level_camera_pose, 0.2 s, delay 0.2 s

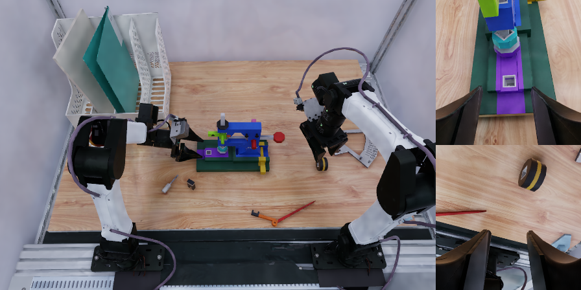R 299 786 461, -2 100 7, 89 -1 45, 40. L -66 857 528, 97 22 1, -2 11 -99, 50. Camera 920, -1 85 53, 100 1 0
R575697365498600507589499545040 L483714382597522501498511401050

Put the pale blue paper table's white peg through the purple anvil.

R588699359501600507589496545040 L483714382598522501498511401050
